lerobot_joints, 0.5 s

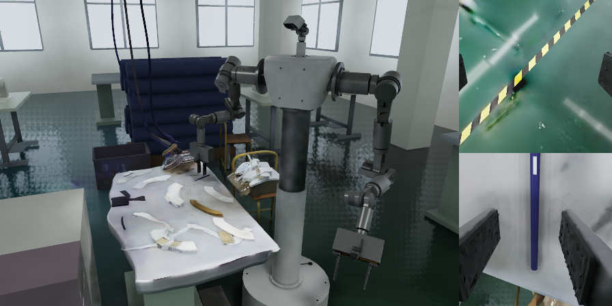R joints 51 -74 -50 -115 34 90 -12, 21 -566 44, 0 -1 -100, -24 -97 1, 41. L joints -79 -88 105 -100 15 46 -21, 538 419 26, 71 -1 -70, 0 -100 1, 94. Torso joints 409. Base. Head -50 50. Camera 1618 550 877, -81 -47 -34, -50 87 0
{"right_j1.pos": 51.0, "right_j2.pos": -73.5, "right_j3.pos": -50.3, "right_j4.pos": -115.0, "right_j5.pos": 34.5, "right_j6.pos": 90.1, "right_j7.pos": -12.0, "right_grip.pos": 43, "left_j1.pos": -79.3, "left_j2.pos": -88.1, "left_j3.pos": 104.8, "left_j4.pos": -100.1, "left_j5.pos": 15.2, "left_j6.pos": 45.9, "left_j7.pos": -20.8, "left_grip.pos": 100, "t1.pos": 408.6, "forward.pos": 0.0, "left.pos": 0.0, "turn_left.pos": 0.0, "pan.pos": -49.9, "tilt.pos": 49.9}

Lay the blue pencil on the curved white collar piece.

{"right_j1.pos": 51.1, "right_j2.pos": -73.5, "right_j3.pos": -50.6, "right_j4.pos": -114.2, "right_j5.pos": 34.3, "right_j6.pos": 89.5, "right_j7.pos": -12.1, "right_grip.pos": 43, "left_j1.pos": -79.3, "left_j2.pos": -88.1, "left_j3.pos": 104.8, "left_j4.pos": -100.1, "left_j5.pos": 15.2, "left_j6.pos": 45.9, "left_j7.pos": -20.8, "left_grip.pos": 100, "t1.pos": 408.6, "forward.pos": 0.0, "left.pos": 0.0, "turn_left.pos": 0.0, "pan.pos": -49.8, "tilt.pos": 50.0}
